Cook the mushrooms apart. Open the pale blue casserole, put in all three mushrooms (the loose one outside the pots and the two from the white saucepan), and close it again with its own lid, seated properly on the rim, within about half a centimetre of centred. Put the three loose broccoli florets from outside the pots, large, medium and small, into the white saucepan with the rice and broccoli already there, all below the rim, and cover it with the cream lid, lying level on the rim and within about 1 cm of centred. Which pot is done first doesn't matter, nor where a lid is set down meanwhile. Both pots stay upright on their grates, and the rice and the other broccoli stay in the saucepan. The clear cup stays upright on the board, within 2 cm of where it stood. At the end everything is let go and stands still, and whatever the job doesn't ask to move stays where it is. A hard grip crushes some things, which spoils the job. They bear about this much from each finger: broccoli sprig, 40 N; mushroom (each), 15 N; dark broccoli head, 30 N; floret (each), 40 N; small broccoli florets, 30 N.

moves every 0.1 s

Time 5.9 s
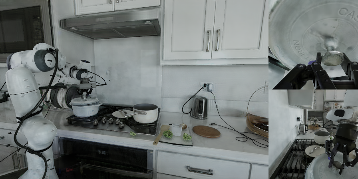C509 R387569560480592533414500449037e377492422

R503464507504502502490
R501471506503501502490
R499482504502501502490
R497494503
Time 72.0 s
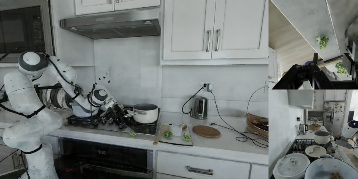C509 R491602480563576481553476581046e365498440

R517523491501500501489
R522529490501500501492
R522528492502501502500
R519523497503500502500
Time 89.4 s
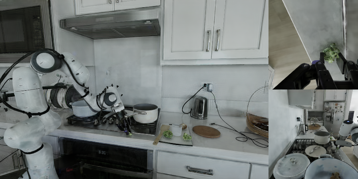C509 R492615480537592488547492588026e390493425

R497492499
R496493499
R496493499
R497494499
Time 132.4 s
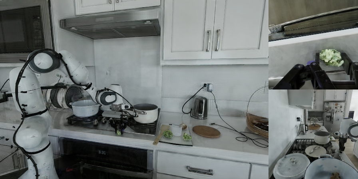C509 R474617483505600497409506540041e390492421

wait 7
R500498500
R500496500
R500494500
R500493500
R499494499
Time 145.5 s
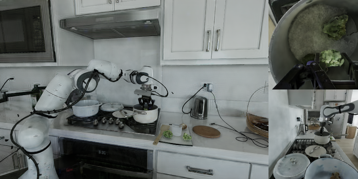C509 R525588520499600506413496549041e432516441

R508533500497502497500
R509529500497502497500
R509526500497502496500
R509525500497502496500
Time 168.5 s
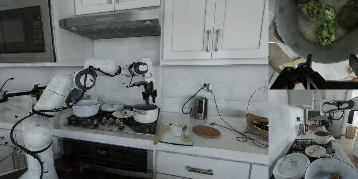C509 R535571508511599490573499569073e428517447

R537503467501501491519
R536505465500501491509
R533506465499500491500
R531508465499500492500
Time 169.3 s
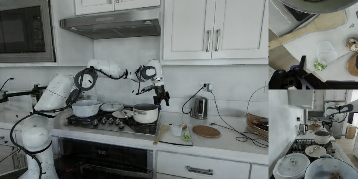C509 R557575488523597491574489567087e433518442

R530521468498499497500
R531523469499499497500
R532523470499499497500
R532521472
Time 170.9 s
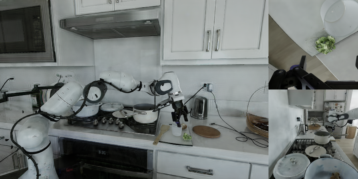C509 R581594462526596489573488567087e448533436

R510504496
R510503496
R507502497
R505501499
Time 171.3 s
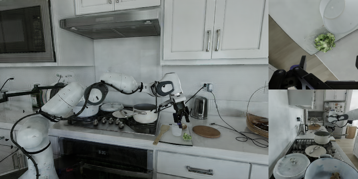C509 R583595461526596490573487568087e449536435

R503500500
R502499501
hold
hold
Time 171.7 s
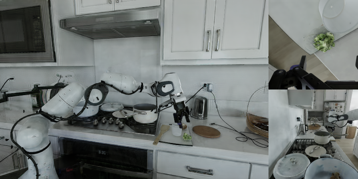C509 R583595461527596490573487568087e449536435

hold
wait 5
R503515500500500499493
R506529498500500499493
R507532497500500499495
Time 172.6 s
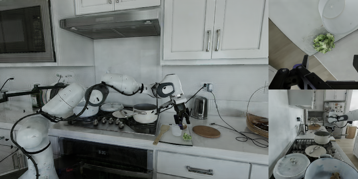C509 R585598460527596490572487568080e450538435

R507538497
R507538497
R506534498
R505531498
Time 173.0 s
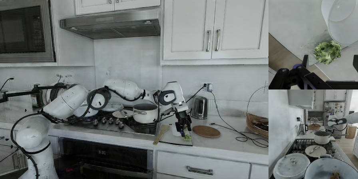C509 R587610459527596490572487568080e452542435

R503520499501501499460
R501510500501501499460
R500502501501501499460
R499498502501501499460
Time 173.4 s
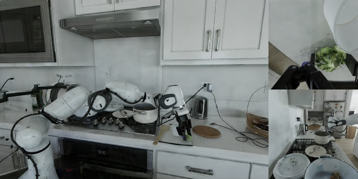C509 R587614459526596490572487568051e453544435

R499498502501501499460
R499498501500501499469
R498498501500501500471
R498499500500501500471
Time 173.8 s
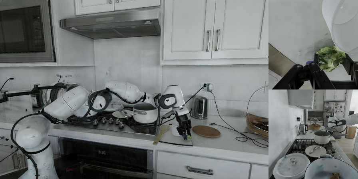C509 R588614459527596490572486568045e453544435

R497499500500501500471
R498499500
R497499500
R497499499
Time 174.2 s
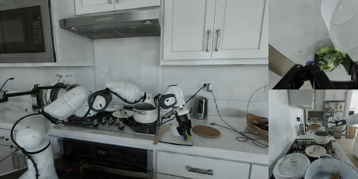C509 R588614459527596490573486567045e453544435

R497499499
R495482500
R493464502
R491450503
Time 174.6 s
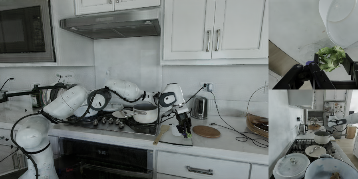C509 R588609460529595491573485567045e452542435

R487442502
R489458500
R492476498
R496494497
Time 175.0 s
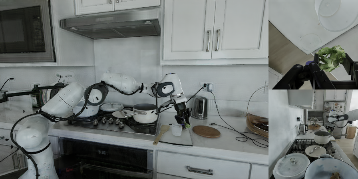C509 R585595461529595492573484567045e449536435

R498504497498499502490
R499506497498499502490
R500505498
R501503498
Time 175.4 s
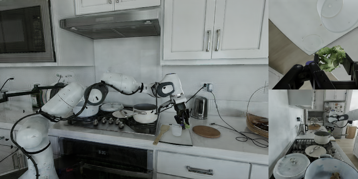C509 R584596460527596491573485567044e449536435

R502502499
R503500499
R504499500
R504499499
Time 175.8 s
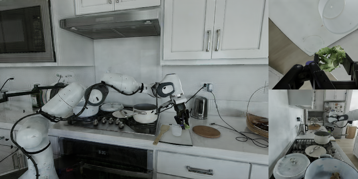C509 R584596461527596491573486567044e449536435

R503499499
R503499498
R501500499
hold
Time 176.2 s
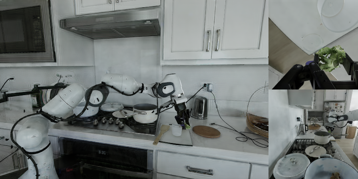C509 R585596460527596491572486568044e450537435

hold
hold
R490480509500500498490
R481461518501500496490
R467449531502500499490
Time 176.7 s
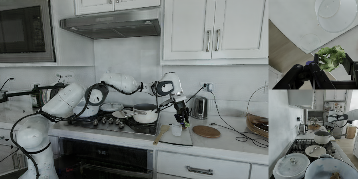C509 R585594462528595491572485568044e449537436

R453445538504501502490
R448455536504502505490
R448467532504502506490
R452477528504502507490
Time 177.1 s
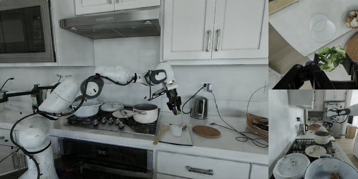C509 R575577474528596493571484569044e443528439

R463488519504502506490
R464490520505502506490
R462489524505501506490
R457486530506501507490
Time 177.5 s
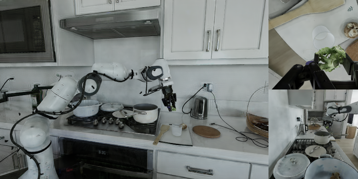C509 R567573480524597494571486569044e439524440

R462487526506501506490
R460488528506501507490
R458490529506502507490
R455491533506502508490
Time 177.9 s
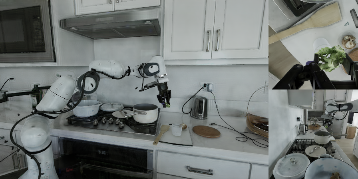C509 R558569489519598497572488569044e436521441

R462493527506502507490
R460495528506501507490
R459497529506501508490
R455498533506501509490
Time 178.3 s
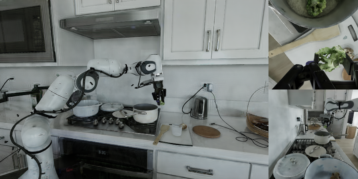C509 R550567496515599500572489569044e434520443

R461499527505502508490
R461499528505502508490
R459499530505502508490
R456499534505501509490
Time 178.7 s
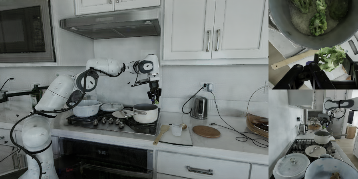C509 R540567506508600502572493569044e432519445

R462498527505501507490
R462497528505502507490
R460497529505502508490
R455498533505502509490
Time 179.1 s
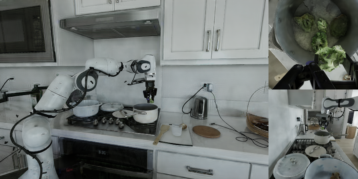C509 R532567514502600505572495569044e431519447

R462497527504502508490
R462499528504502508490
R461500529505502508490
R459502533505502509490
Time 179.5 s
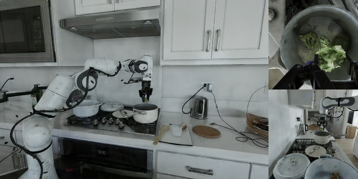C509 R523568522496600507572498569044e429519448

R467501526504502508490
R475516517503502506490
R484530511503502504490
R488544507503502503490
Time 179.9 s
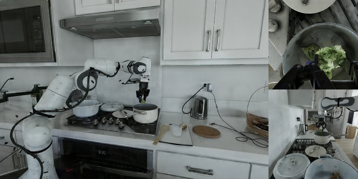C509 R518572527491599507572501569044e428519450

R490537507503502502490
R489537506503502501490
R488534505504502501490
R488533505504501501490
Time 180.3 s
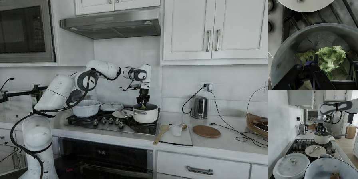C509 R518585527491599507573502569044e428519450

R487529503504501501490
R487521503504501501490
R488516504504501500490
R488513504504500500490
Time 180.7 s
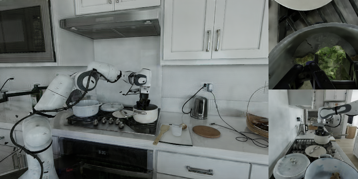C509 R518593527490599507573502568044e428519450

R488511504504500500490
R487509503503500501490
R488508503503500501490
R488507504504501500490
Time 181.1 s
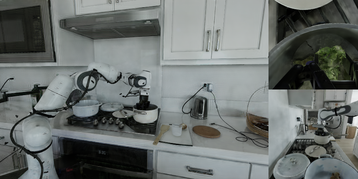C509 R518596527490599507573503568044e428519450

R489508505504501500490
R489507504504500500490
R489504504504500501490
R489501504504500500490
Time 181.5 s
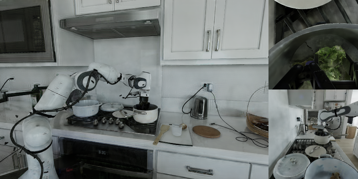C509 R518598527490599507573502568044e428519450

R489499505504501500490
R489499505504501500490
R489498504504501501490
R488499501
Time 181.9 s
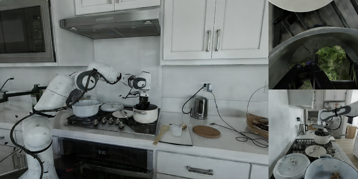C509 R517597529491599510573500568044e427518449

R490502498
R492506496
R495508497
R498507498
